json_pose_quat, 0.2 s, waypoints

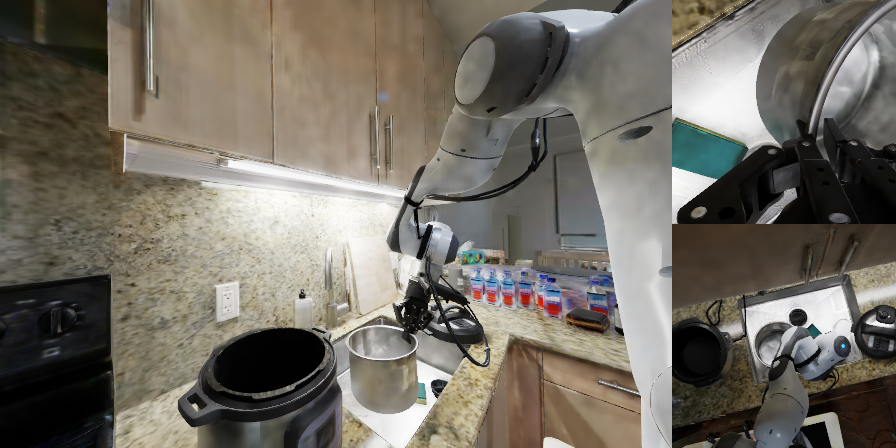R 400 -270 110, 15 31 -94, 50 80 34, 10. Camera 117 321 436, 69 -73 1, -73 -69 -2
{"arm": {"position": [0.400, -0.270, 0.110], "rotation": [0.031, 0.267, 0.948, 0.171], "gripper": 0.010}}

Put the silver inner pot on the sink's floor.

{"arm": {"position": [0.412, -0.274, 0.083], "rotation": [0.048, 0.255, 0.949, 0.180], "gripper": 0.000}}
